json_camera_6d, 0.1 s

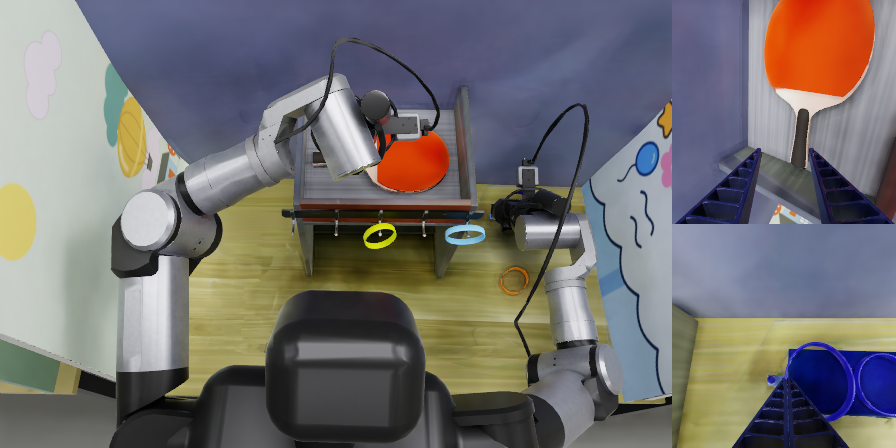R 408 -43 1282, 1 -27 96, 100 1 -1, 3. L 34 -148 957, 16 -9 98, 8 99 8, 47. Camera 1255, -2 -41 -91
{"right": {"position": [0.408, -0.043, 1.282], "rotation": [0.009, -0.963, -0.269, 1.000, 0.011, -0.007], "gripper": 0.003}, "left": {"position": [0.034, -0.148, 0.957], "rotation": [0.984, -0.066, -0.164, 0.079, 0.994, 0.076], "gripper": 0.047}}

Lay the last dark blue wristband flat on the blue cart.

{"right": {"position": [0.409, -0.042, 1.287], "rotation": [0.007, -0.962, -0.271, 1.000, 0.009, -0.008], "gripper": 0.000}, "left": {"position": [0.033, -0.148, 0.957], "rotation": [0.984, -0.066, -0.164, 0.079, 0.994, 0.077], "gripper": 0.048}}
